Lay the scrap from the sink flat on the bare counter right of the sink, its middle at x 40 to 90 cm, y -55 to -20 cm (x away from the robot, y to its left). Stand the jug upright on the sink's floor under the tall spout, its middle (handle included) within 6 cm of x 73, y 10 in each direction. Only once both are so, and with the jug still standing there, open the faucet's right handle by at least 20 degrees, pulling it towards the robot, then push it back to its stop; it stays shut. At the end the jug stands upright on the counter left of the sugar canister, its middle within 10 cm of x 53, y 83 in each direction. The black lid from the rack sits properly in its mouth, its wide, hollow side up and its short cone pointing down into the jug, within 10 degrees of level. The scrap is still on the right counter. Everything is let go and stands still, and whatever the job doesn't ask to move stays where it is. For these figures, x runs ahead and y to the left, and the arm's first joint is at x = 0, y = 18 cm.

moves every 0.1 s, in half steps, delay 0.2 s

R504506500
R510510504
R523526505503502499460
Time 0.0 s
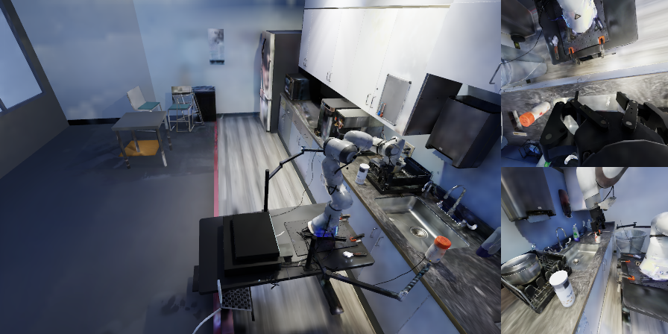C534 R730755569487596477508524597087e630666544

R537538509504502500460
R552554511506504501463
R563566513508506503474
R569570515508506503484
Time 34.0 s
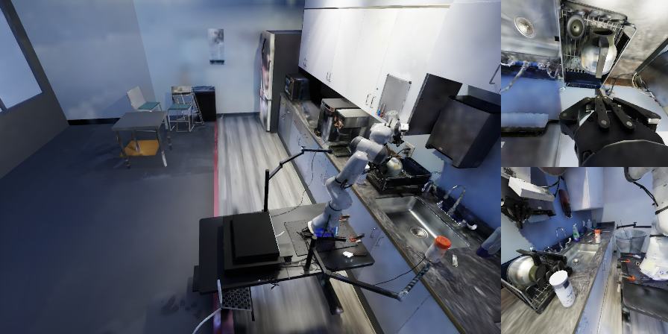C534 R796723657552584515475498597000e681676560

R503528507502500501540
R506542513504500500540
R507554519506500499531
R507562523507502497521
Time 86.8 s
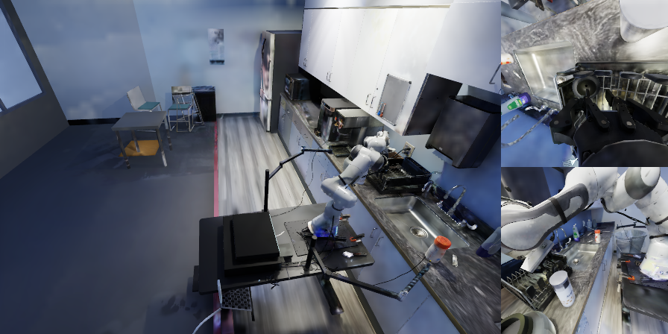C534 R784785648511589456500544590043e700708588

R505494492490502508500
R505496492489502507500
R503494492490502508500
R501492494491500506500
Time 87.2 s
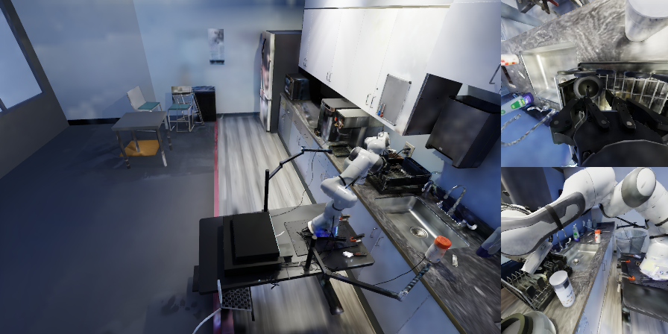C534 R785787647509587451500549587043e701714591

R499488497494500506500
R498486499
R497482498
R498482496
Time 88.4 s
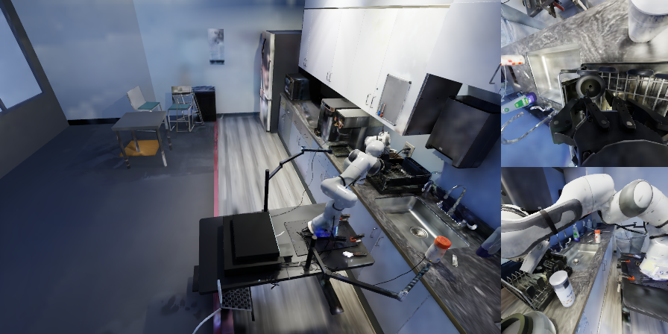C534 R785786646506586449498551586043e701720595

R500508500503500499500
R502516501
R507534500507496500500
R510548499509496501500
R509546496509496501500
R505540492509498501500
R500534493507498500500
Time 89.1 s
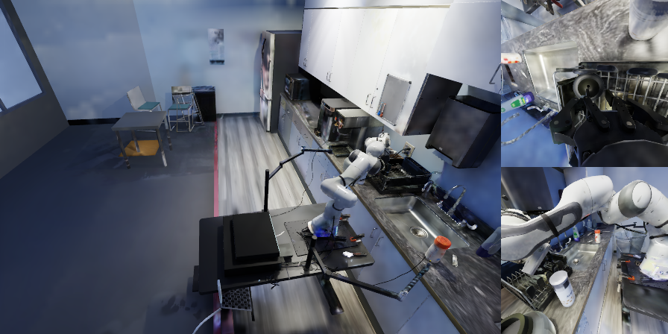C534 R787790646507586450497550586043e702720594

R494528494507498500500
R492522495507500500500
R490516494507500500500
R490512494
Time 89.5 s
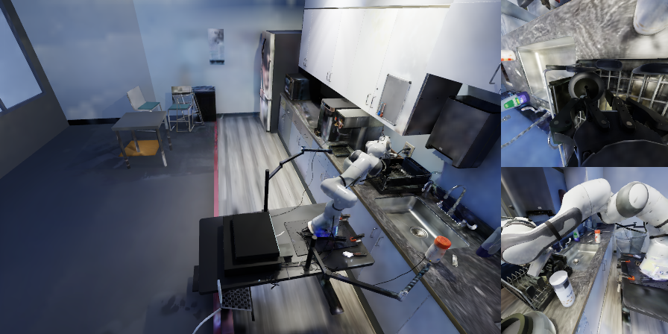C534 R789796645507587451496549587043e703719592

R488512493
R487508494
R486506496
R486504496
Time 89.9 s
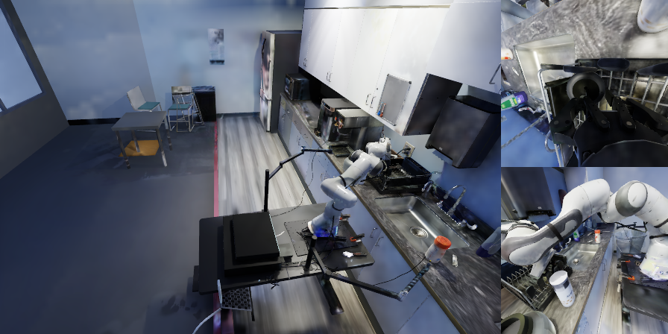C534 R789798644507587451495549587043e704719591

R487504499506504499500
R487504499506504499500
R488502500
R488502500
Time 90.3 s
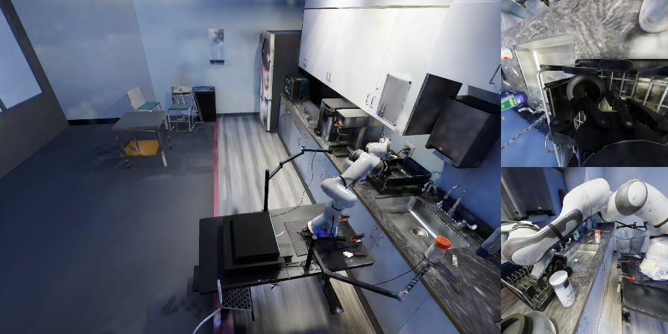C534 R789798643508587451495549587043e704718591

R488502500506502499460
R488502500506502499460
R487504499504502500460
R484510495501502503469
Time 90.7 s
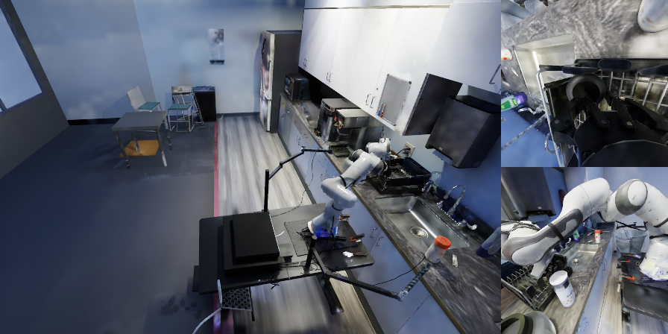C534 R789798644508588453496548588030e704717590

R484522492500500504477
R485524493498500503478
R485524493498500503478
R485524493
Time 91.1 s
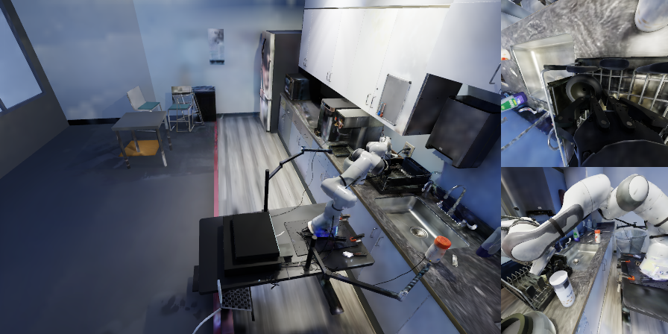C534 R789796644509588454497546589022e703714589

R486524492
R488524493
R488524493497502505490
R488524493497502505490
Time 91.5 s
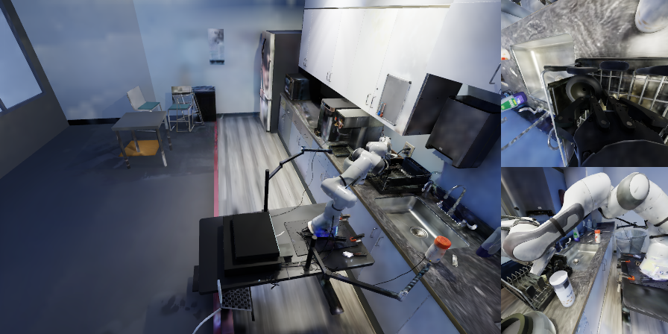C534 R789796644510588454497546589022e703714589

R488524493497502505490
R489518495497502505490
R489514495497502505490
R489500503497502505490
R490484508
R493468522498494503490
R500452538501486503490
R510446556500472500490
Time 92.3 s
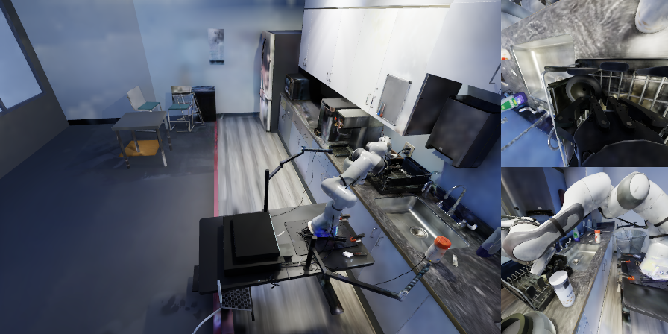C534 R789795644509588454497546589022e703713589

R517442567498462499490
R522446575498454496490
R527452581500448496490
R525460581503446495490
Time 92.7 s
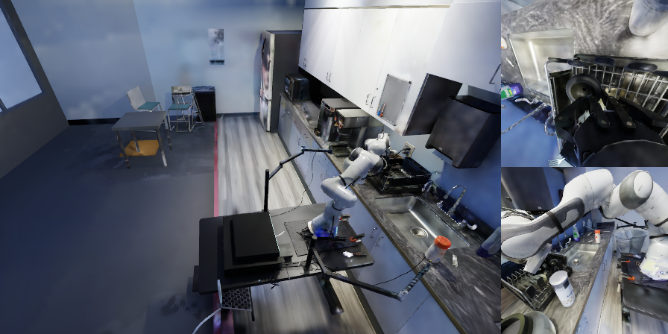C534 R790787653517589458484545588022e701713591

R522464575502444497490
R504462561503444499490
R490458550502442501490
R473456540501442503490
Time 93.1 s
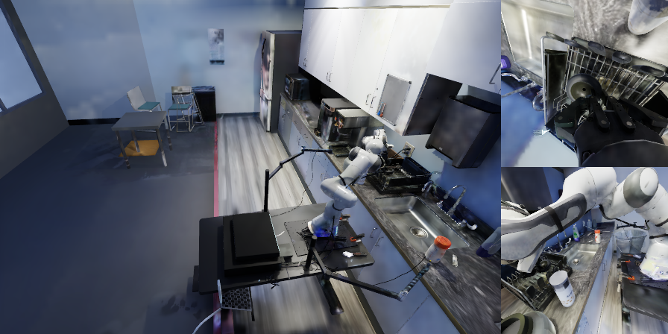C534 R792783665529590467462542583022e699712592

R463454529498440503490
R458456521498440503490
R457458520498440503490
R456460517498442503490
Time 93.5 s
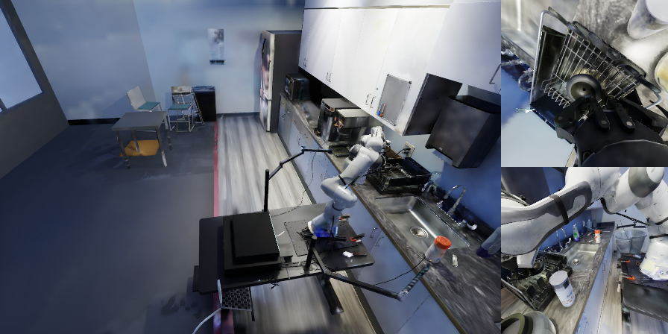C534 R787776673535592481438538568022e697703587

R458460518499442502490
R457460520501442503490
R457460520501442503490
R457460523501442506490
